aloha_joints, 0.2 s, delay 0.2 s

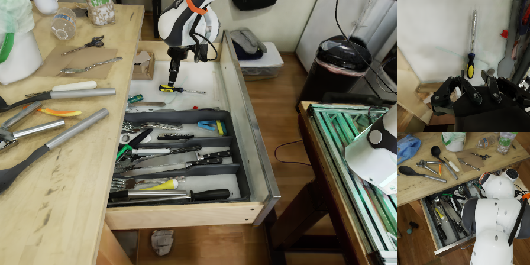R joints -26 52 -10 -94 31 153 -59, 583 -400 84, 21 0 -98, 0 100 0, 52. Camera 501 367 666, -4 -65 -76, -100 -1 6
[-0.459, 0.914, -0.170, -1.638, 0.545, 2.664, -1.028, 0.62]

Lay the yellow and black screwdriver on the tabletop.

[-0.473, 1.047, -0.151, -1.510, 0.541, 2.673, -1.028, 0.63]
